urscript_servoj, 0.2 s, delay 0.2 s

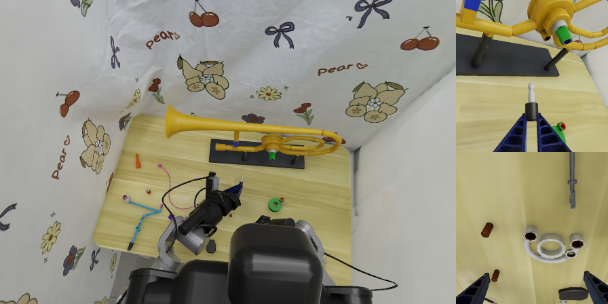R joints -5 -18 31 -130 -22 94 50, 235 -39 70, 16 28 -95, -98 15 -12, 86. L joints 3 21 -24 -125 20 38 61, 394 27 172, 76 -53 -38, -28 -79 54, 11. Camera 20 56 1292, 41 2 -91, 7 -100 1
servoj([-0.0856, -0.3123, 0.5424, -2.2610, -0.3811, 1.6378, 0.8686]) # right
rq_move(42) # right
servoj([0.0549, 0.3583, -0.4238, -2.1794, 0.3457, 0.6712, 1.0597]) # left
rq_move(228) # left

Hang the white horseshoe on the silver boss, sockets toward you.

servoj([-0.1136, -0.3521, 0.5958, -2.2427, -0.3991, 1.6403, 1.0169]) # right
rq_move(41) # right
rq_move(255) # left
